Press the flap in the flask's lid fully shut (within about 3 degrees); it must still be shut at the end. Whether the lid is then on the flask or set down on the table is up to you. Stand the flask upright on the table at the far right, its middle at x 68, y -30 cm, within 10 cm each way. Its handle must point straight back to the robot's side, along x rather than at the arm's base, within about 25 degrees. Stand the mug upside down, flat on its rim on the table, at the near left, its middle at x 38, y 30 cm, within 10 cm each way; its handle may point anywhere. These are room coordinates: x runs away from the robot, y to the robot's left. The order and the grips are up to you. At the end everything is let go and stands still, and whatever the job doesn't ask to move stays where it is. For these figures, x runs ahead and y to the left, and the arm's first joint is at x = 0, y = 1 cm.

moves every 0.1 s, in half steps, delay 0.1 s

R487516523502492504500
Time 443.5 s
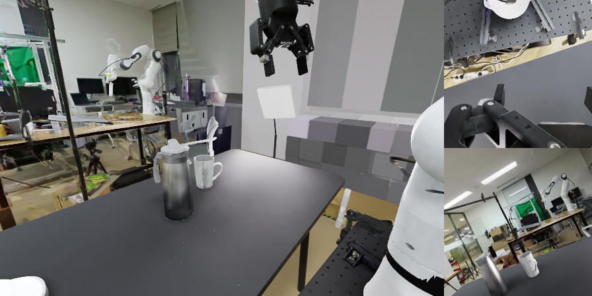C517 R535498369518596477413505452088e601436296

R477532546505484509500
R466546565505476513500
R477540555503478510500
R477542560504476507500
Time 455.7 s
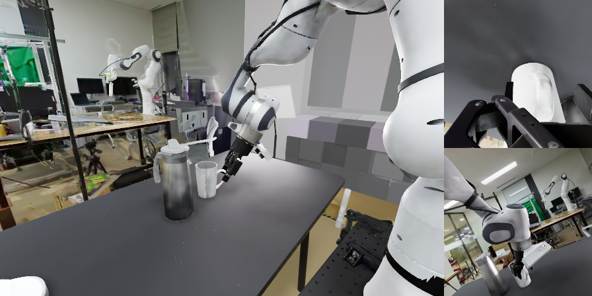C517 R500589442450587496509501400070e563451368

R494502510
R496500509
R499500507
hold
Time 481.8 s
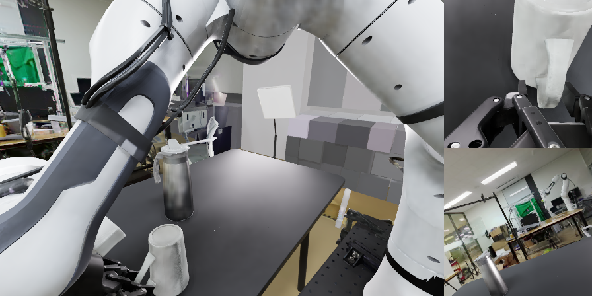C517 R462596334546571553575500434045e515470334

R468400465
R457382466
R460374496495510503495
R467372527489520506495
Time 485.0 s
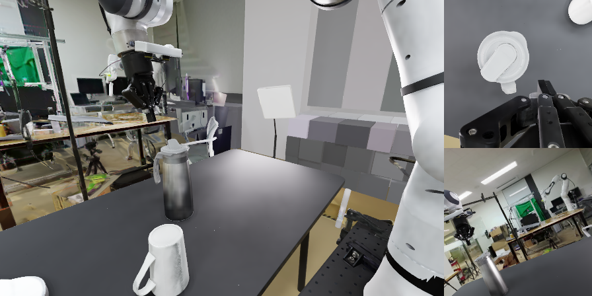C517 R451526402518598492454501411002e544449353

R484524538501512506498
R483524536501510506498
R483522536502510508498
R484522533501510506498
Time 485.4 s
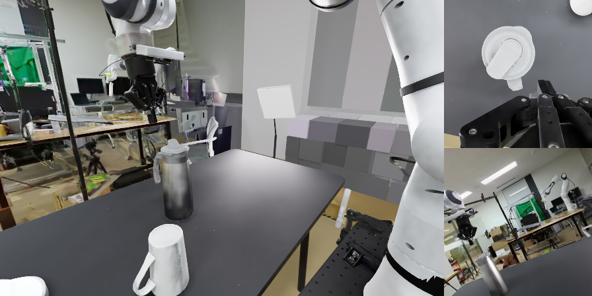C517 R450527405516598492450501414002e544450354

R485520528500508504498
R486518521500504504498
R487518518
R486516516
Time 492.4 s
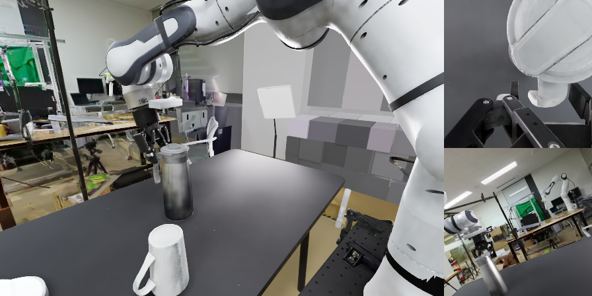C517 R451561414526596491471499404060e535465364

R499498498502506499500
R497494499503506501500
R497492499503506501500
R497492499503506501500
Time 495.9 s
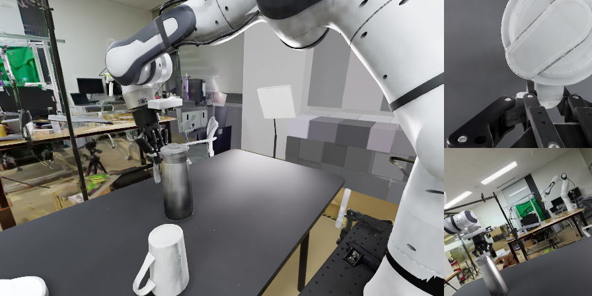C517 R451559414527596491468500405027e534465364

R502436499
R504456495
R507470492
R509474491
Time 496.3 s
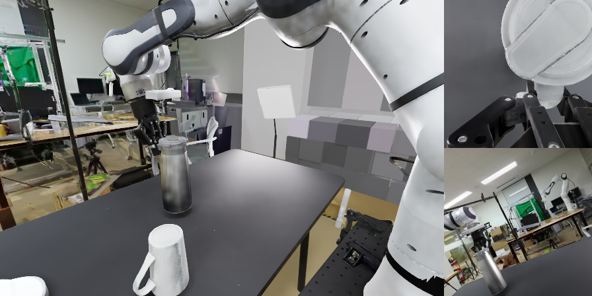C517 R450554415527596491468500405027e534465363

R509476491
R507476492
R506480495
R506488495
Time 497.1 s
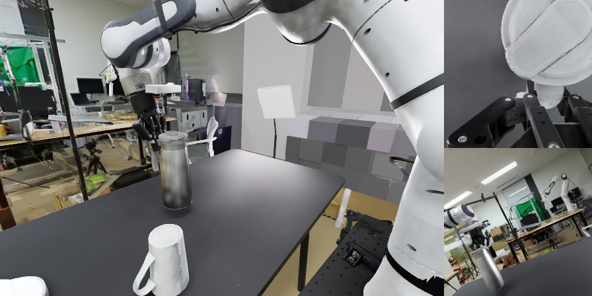C517 R451550413527596491468500405027e535463362

R504504503
R502500504
R500500504
hold
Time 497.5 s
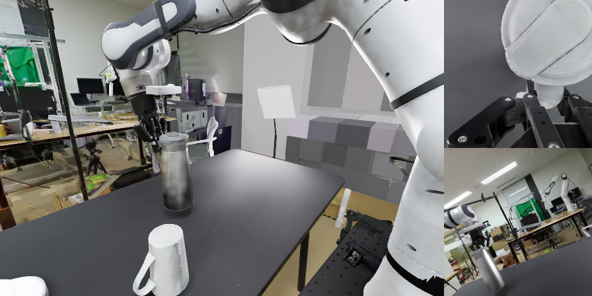C517 R451551413527596491468500405027e535463362

hold
hold
hold
hold
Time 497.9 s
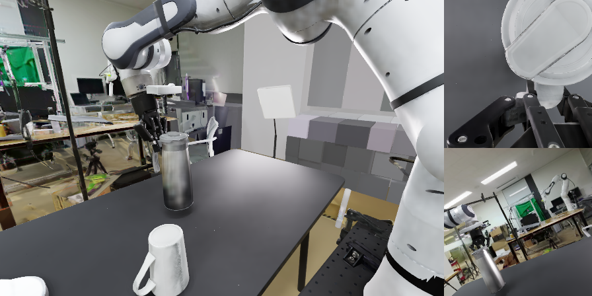C517 R451551414527596491468500405027e535463362

hold
hold
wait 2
R515500510500518500490
R528500524500534500490
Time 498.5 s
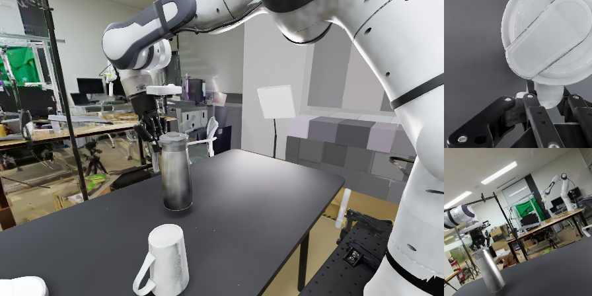C517 R451551414527596491468500405027e536463362

R540502533500550500490
R545502538502558499490
R545502535502560499490
R544502531502560499490
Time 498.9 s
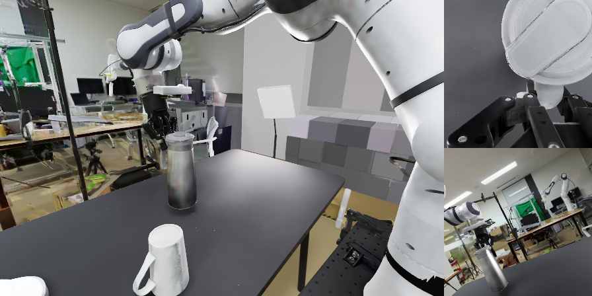C517 R458551420523596484446499416027e539461364

R542502528502562499490
R541500526503562496490
R541500526503562496490
R541502526501562497490
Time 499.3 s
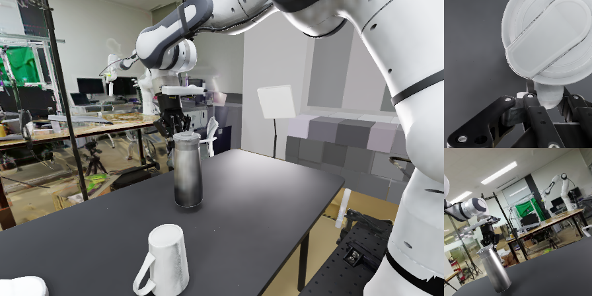C517 R465551426517596478424499435027e543459366

R541502526501562497490
R541502526501562497490
R541502526501562497490
R538502525501562497490
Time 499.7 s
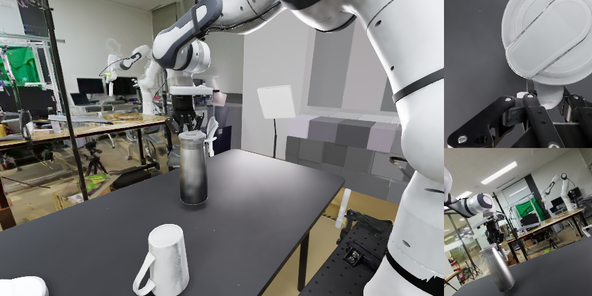C517 R472552432510596474408499460027e547457367

R538502525500560496490
R538502525498560496490
R538502525498562496490
R538502525499562498490
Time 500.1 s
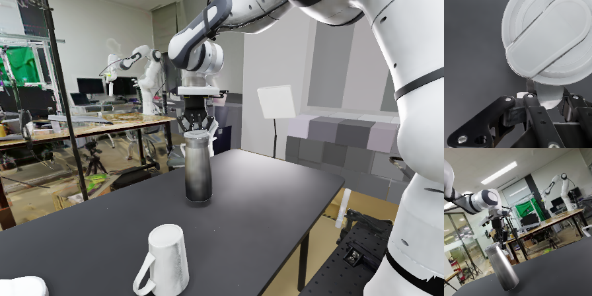C517 R479552438502596473401499489027e551455367

R538500525499562498490
R537500523498562496490
R535500524498560496490
R535500524498560496490
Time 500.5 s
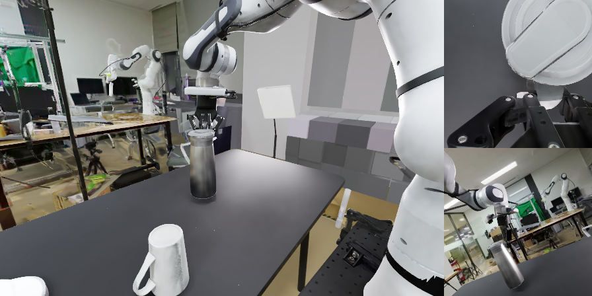C517 R486552444494596473402499518027e555453367

R534502525499560498490
R534502525497562499490
R534502525496562497490
R534500525496562497490
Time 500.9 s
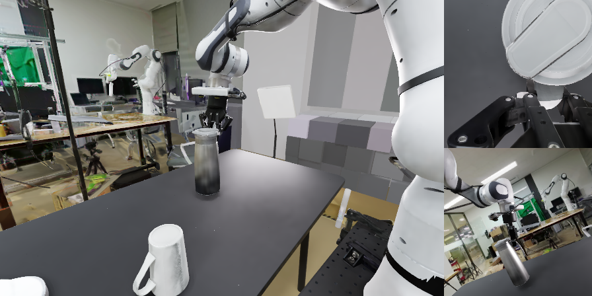C517 R493553450486596476411499546027e558451366

R532500526496560497490
R531500524497560499490
R531500524497560499490
R531502524497560499490
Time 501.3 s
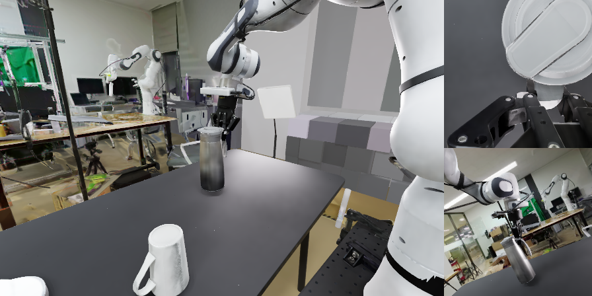C517 R500553456480596481428499570027e561449366

R531500524497560499490
R529500525497562499490
R528500528496562500490
R528500528496560500490
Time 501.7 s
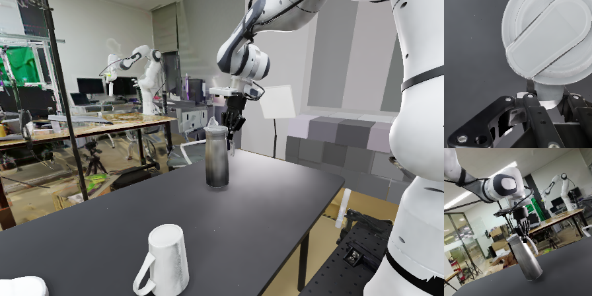C517 R507553462476596488452499588027e563448364

R528500528496560500490
R527500529496560500490
R527500529496560500490
R525500530496560500490
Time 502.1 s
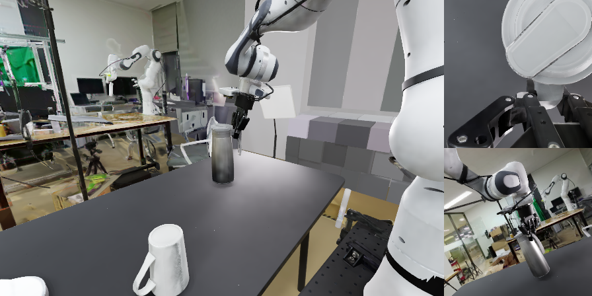C517 R514554468473596495480499598027e565447364

R526500532497560499490
R526500532498560501490
R524500533498560501490
R521500532496560502490
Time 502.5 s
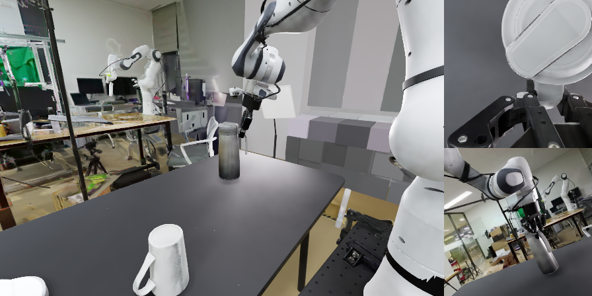C517 R522554474473596504510499600027e566446364

R521500532496558502490
R519500533496558502490
R518500534498558501490
R517500536498560501490
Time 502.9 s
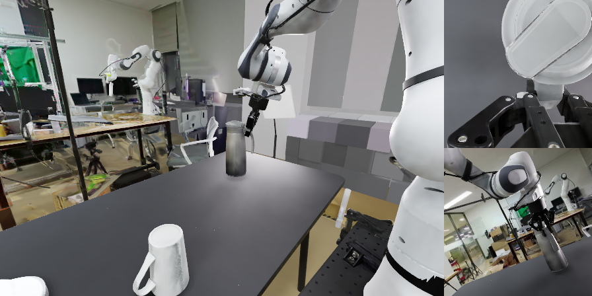C517 R530554479475596511538500593027e566446364

R515502537498560501490
R516504539498558501490
R502506530498542501490
R499516528499536498490
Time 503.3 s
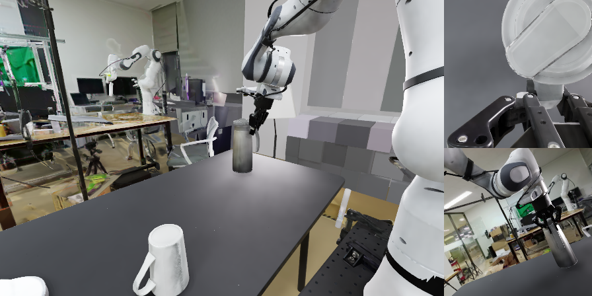C517 R536553484478596517562500579027e566446364

R494524528499532498490
R488526524499526498490
R483530520499516498490
R480530517499510498490
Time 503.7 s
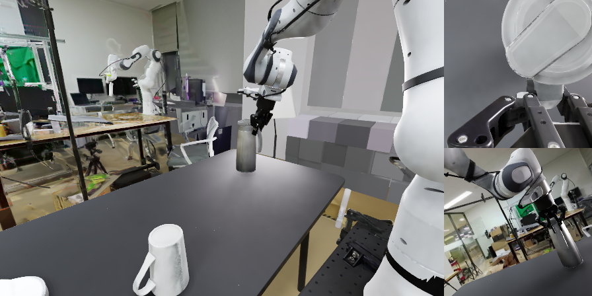C517 R539556485480596519571501570027e565447364

R476530515499506498490
R473528514
R473528514
R473528514
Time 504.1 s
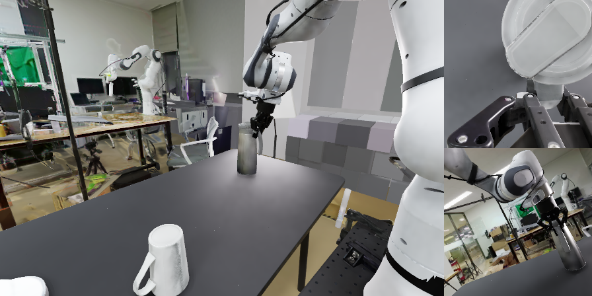C517 R539559486481596519572501569027e565448366

R472524515
R471520513
R472518510
R472518510
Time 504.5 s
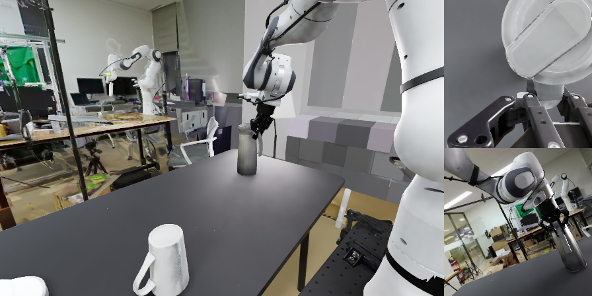C517 R539560486481596520573500568027e564449366

R472518510
R472518510
R473518509
R480516508
R489514508
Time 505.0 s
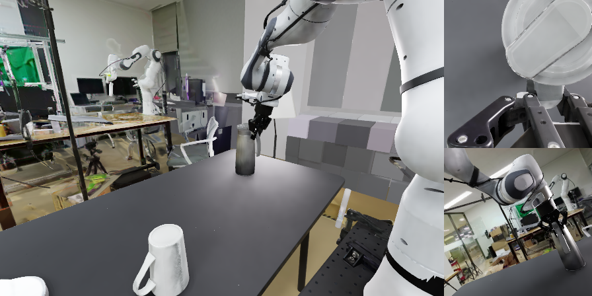C517 R536560487481596520573500568027e563449366

R500500500500500500490
R500500500
hold
hold
R502500499500500500528
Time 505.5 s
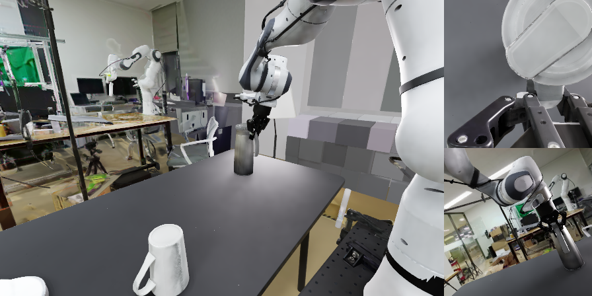C517 R536560487481596521573500569027e563450367

R502500499500500500528
R502500499500500500528
R502500499500500500520
R502500499500500500511
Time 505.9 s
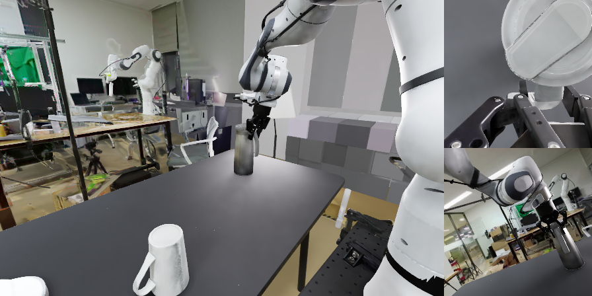C517 R535560487481596521573500568052e563450367

hold
hold
hold
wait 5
R510464493500500500511
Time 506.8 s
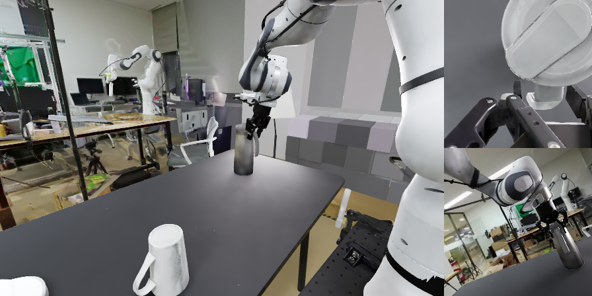C517 R535560487481596521573500568055e563449366

R515426485500500500511
R520390478500500500521
R522366468497498499512
R523358458495498498522
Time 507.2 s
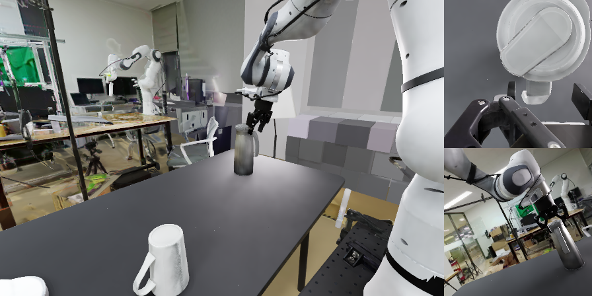C517 R537550487480595523573499568075e565446363

R524360456495498498513
R519402463495500498511
R514444470
R508480477495500496500
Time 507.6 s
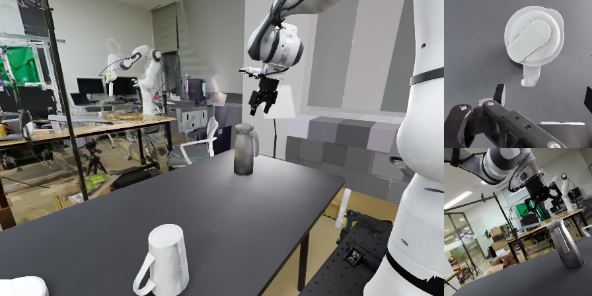C517 R539534484479595522573500568088e569441356

R506500481495500494500
R507506483495498494500
R508504485495498494500
R507502487
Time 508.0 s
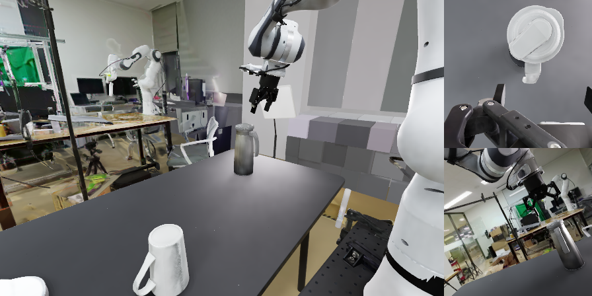C517 R540533483480596521573500569088e570440355

R505498493
R502496495
R501496497
R499494498
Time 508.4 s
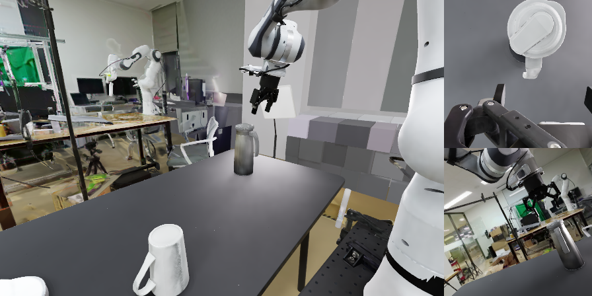C517 R540533482481596520573500569088e570440355

R499494498
R499496498
hold
hold
hold
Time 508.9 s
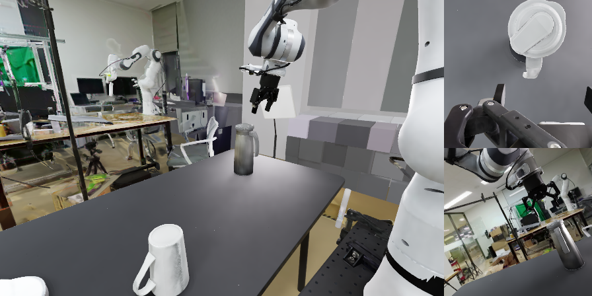C517 R540532482481596520573500569088e570440354

hold
hold
hold
hold
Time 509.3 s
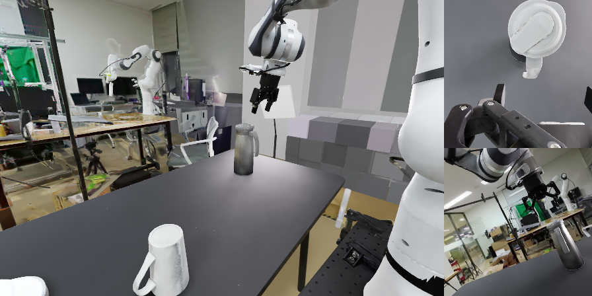C517 R540532482481596520573500569088e570440354

hold
hold
hold
hold
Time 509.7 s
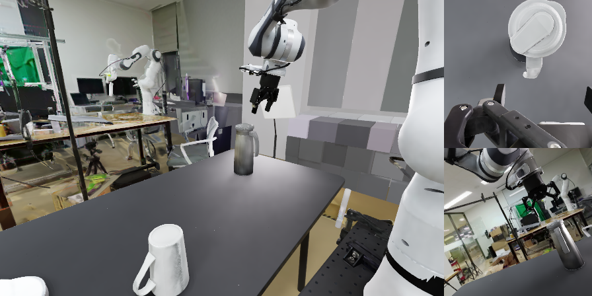C517 R540533482481596520573500569088e570440354

hold
hold
hold
hold
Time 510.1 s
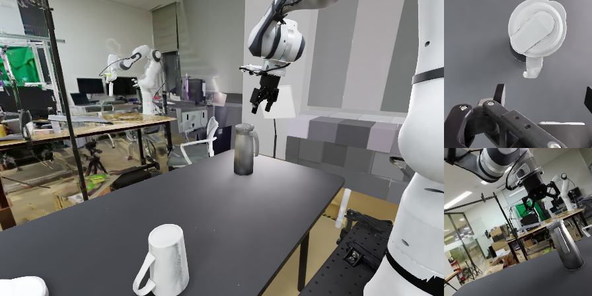C517 R540533482481596520573500569088e570440354

done
